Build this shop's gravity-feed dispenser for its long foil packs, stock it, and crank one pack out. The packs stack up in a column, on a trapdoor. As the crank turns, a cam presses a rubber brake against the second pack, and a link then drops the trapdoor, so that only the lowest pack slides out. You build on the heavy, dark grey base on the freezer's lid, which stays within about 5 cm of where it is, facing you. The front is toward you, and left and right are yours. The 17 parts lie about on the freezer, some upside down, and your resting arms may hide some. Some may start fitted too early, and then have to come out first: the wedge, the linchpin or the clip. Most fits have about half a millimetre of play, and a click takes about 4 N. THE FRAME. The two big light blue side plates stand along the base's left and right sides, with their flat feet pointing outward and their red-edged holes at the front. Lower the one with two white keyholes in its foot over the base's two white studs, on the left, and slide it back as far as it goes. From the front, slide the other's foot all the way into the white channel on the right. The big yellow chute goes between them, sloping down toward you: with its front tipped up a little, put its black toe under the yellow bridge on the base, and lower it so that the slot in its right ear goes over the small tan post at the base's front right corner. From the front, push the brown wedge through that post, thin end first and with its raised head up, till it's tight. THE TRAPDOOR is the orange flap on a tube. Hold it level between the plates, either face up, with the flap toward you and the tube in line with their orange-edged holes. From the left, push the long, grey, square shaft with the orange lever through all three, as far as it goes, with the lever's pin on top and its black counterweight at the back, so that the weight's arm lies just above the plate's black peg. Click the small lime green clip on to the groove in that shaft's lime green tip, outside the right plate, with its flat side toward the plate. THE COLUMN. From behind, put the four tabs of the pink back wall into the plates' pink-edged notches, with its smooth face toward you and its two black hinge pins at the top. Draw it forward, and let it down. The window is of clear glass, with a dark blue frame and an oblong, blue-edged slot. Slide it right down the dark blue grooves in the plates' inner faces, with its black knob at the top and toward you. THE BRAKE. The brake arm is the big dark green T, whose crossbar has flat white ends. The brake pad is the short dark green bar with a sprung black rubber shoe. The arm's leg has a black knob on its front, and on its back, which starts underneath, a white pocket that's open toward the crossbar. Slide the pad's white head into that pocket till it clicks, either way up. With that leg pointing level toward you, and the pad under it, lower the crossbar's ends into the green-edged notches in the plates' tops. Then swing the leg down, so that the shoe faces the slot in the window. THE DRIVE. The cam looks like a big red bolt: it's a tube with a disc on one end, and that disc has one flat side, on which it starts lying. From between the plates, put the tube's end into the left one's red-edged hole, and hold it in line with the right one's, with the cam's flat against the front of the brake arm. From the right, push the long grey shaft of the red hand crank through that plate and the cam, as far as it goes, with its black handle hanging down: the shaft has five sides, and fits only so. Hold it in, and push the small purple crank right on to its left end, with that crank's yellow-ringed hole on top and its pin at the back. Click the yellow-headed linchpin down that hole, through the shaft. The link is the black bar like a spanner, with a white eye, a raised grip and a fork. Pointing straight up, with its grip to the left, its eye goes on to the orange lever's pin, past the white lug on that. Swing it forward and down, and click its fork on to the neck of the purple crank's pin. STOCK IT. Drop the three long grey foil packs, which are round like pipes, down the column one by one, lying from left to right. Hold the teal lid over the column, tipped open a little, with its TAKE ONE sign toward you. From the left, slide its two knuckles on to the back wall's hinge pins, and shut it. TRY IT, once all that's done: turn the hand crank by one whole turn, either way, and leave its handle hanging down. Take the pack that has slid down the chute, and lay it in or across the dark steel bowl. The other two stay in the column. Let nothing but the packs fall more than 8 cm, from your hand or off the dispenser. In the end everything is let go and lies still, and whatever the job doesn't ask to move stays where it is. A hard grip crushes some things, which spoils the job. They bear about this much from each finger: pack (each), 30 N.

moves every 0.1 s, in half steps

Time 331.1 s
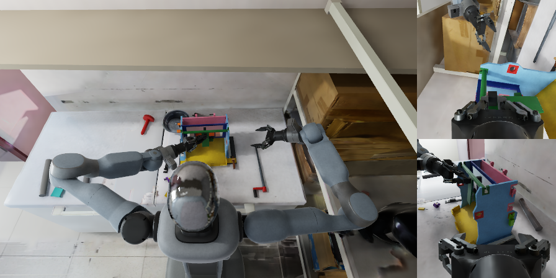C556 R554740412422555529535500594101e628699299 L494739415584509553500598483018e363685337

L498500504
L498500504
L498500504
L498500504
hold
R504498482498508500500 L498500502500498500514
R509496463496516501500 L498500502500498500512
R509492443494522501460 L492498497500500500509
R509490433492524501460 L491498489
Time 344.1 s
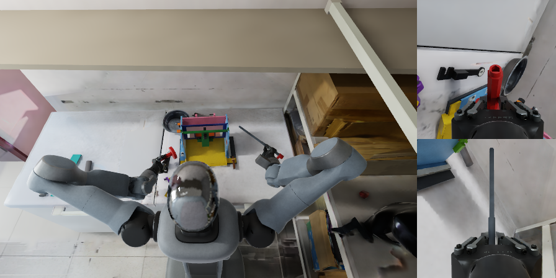C556 R579764416508549587550423539015e596643326 L439773404528545585469421553022e363668326

R505494511514488488490 L531500447509518509490
R505496509513490490490 L534500452509516507490
R502488512520486486490 L548490454515522508490
R503494506515490490490 L538498458507518505490
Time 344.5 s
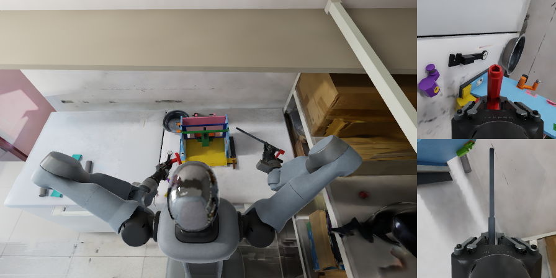C556 R579762418503539592539415535015e597647330 L447771394537539584481414548022e365669331

R503496506513488490490 L544494473509518505490e528500548
R501488510518484486490 L559484479517522506490e540506570
R507492507515490490490e519526506 L551490482512518503490
R506494503515490490490e524528501 L549488498514516502490
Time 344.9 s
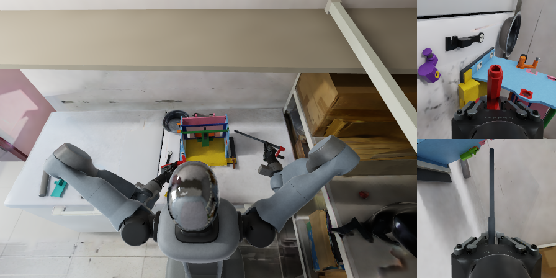C556 R578760419496528596528408528015e600652333 L456768391547532582490409541022e370670341

R503488504520486486490 L561476512522520503490e543512562
R506492503514490488490 L547484512516516502490e549500561
R506492503513490490490e526524487 L546486516516514504490
R500486502518484488490e537532476 L554478523522514503490
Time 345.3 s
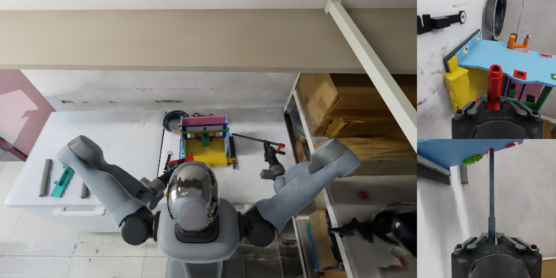C556 R577758419487518598517404520015e604657333 L467764394556522580496404529022e378672350

R508488503515488490490 L550478520520514501490
R504486501515490490490 L549482524518512502490e541508541
R498486498518488488490e534530472 L555478529520512503490e549506544
R500490498515488490490e541534459 L553476525520514501490
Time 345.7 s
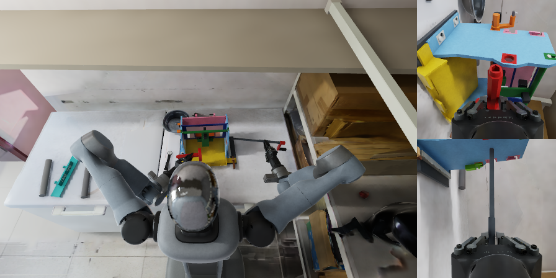C556 R576757419479509597508401511015e609663330 L478759399563511577499401515022e385674358

R508490503509494495490 L528488516512508502490
R501488504509496495490 L522492515510504501490
R496488499509494495490e524520467 L528490516510504499490
R498490498509494495490e530522457 L528490516510504499490
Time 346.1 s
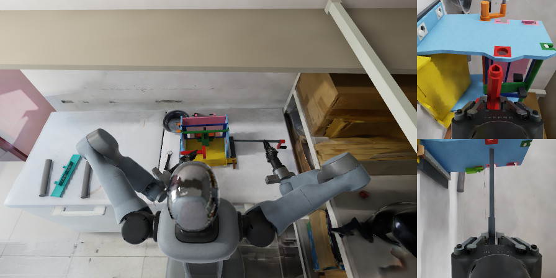C556 R575756418474505596503400506015e614666325 L483756402566505575499400507022e388676361

R504488501508496497490 L520492515508504501490e524500517
R502492502506496497490 L517494510506504501490e524496515
R502494500e515512476 L511496505
R500494500e518516468 L509496505504502501490
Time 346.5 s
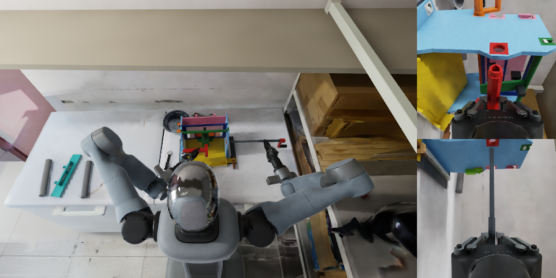C556 R575755418472503596501400504015e616669321 L486755404567503574500400503022e391676363

R502490502504500499490 L511496507
R500492500504496499490 L513496508504502501490
R500494500504496499490 L513496506504502501490
R502494500504498499490e513514479 L511498505504502501490
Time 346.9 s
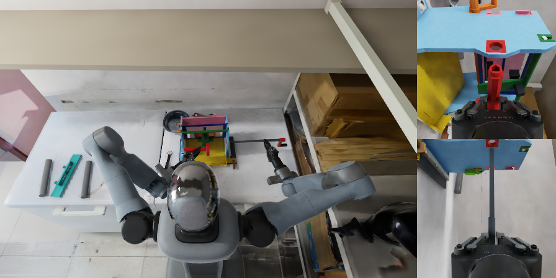C556 R575754418470502595500400502015e617670319 L488754405568501573501400501022e392676364

R500494500e515516476 L507498505
R504492502 L504500502
R502494500 L504500501
R502496500 L504500499
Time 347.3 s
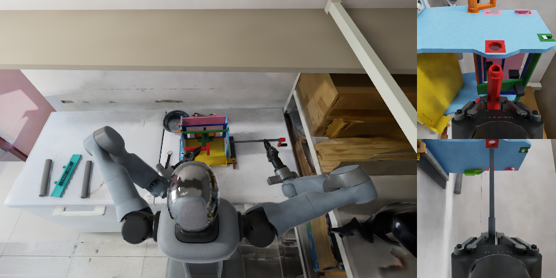C556 R575754418470501595500400501015e619671316 L488754406568500573501400500022e393676364

R500496500 L504500499
R500496500
R500496500
hold
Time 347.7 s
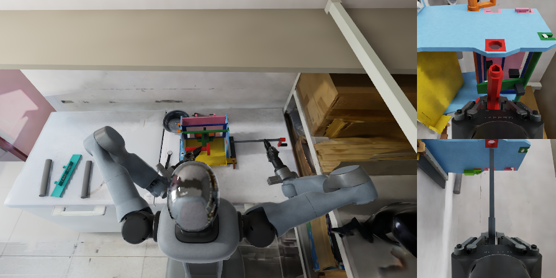C556 R575754418470501595500400501015e619671316 L489754406568500573501400500022e393676364

hold
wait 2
R494500501 L499500510
R486500502500498498490 L498500518
R488502500 L499500522
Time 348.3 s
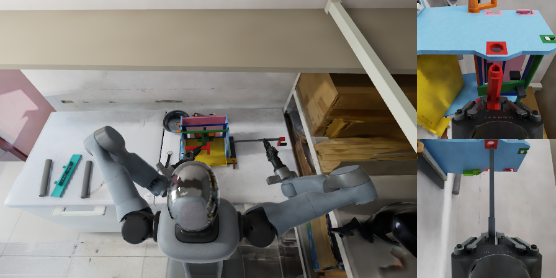C556 R574753419470500595499400500015e619671316 L488754408568500573501400500022e393676364

R494504499e505508491 L499496524
R498504500e505508489 L498496514
L498496512500498498490
L498500514
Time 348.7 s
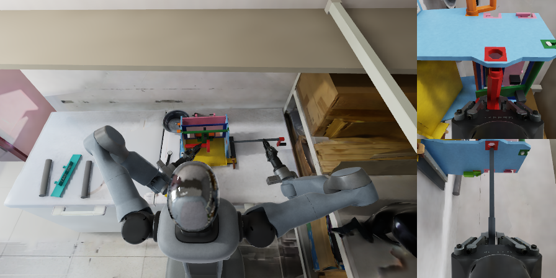C556 R573753418469500595499400500015e620672315 L488754411568500573500400500022e394675364

L498500514
L498500514
L498500514
L498498514
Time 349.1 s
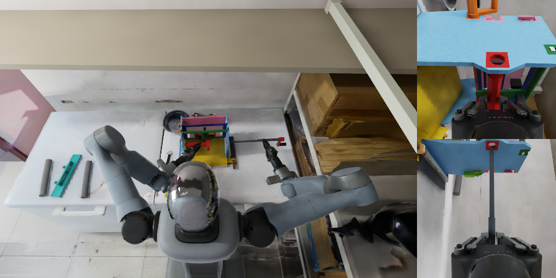C556 R573754418469501595499400501015e620672315 L488754413568500574500400500022e394675364

L499498510
L499498506
L500498502
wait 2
L496498501
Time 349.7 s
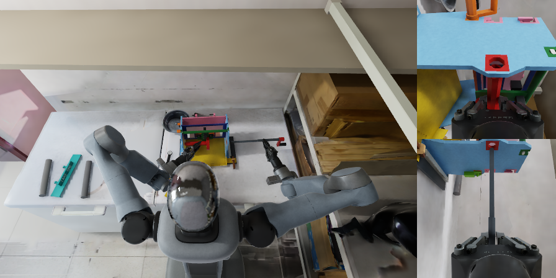C556 R573754418469501595499400501015e620672315 L488754414568500574500400500022e394675364

L492498501
L490500499
L488500500500498500490
L488500500
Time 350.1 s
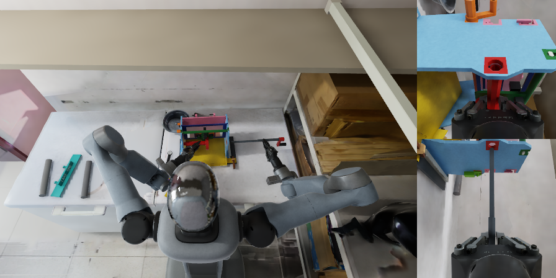C556 R573754418469501595499400501015e620672315 L487754414568500574500400500022e393674364

L488500498
L488500498
L488500500
L490500503
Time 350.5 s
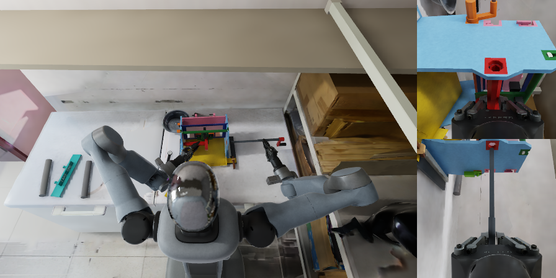C556 R573754418469501595499400501015e620672315 L486754414568500573500400500022e393674363

L492500503
L492500503
L494500503
L494498503
L496500501
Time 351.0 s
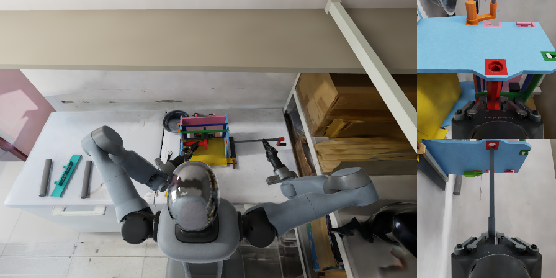C556 R573754418469501595499400501015e620672315 L485754414568500574500400500022e392674363

hold
hold
hold
R494500499
R488500498
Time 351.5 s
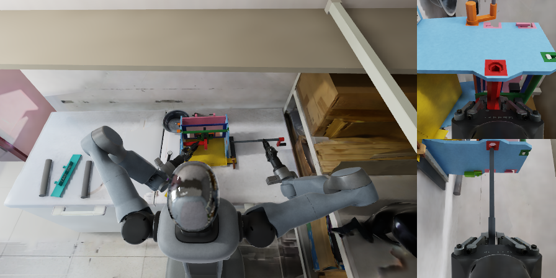C556 R573754418469501595499400501015e620672315 L485754414568500574500400500022e392674363

R488498500
R488500500
R488500498
R490500499
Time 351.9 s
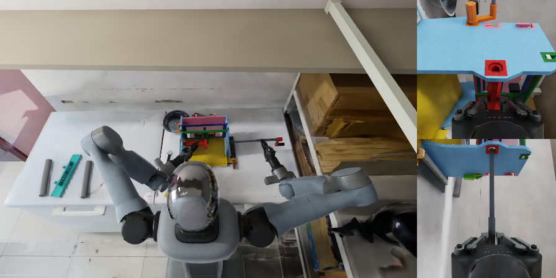C556 R571753418469501595499400500015e620673315 L485754414567500574500400500022e392674363

R490500499
R488500500
R490502499
R490502499
